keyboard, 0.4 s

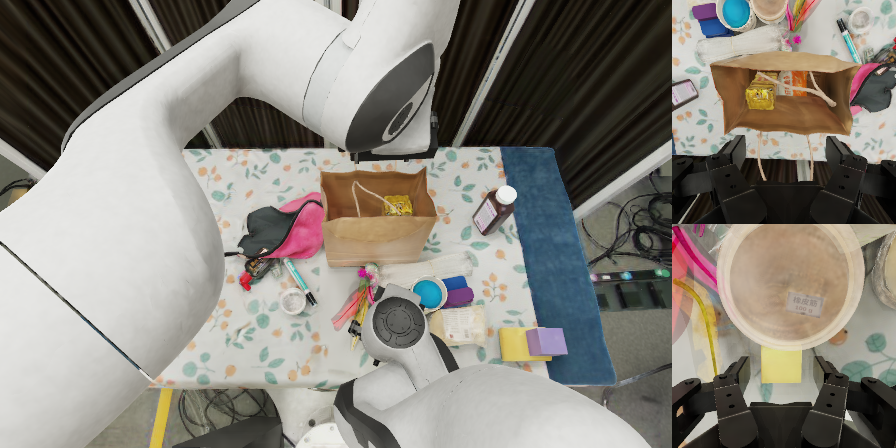R 66 838 72, 0 100 0, 91 0 -41, 56. L 56 508 329, 0 100 8, -100 0 -3, 70. Camera 874, -3 92 38, 100 3 0

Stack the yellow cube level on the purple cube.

R> f6 L> x1
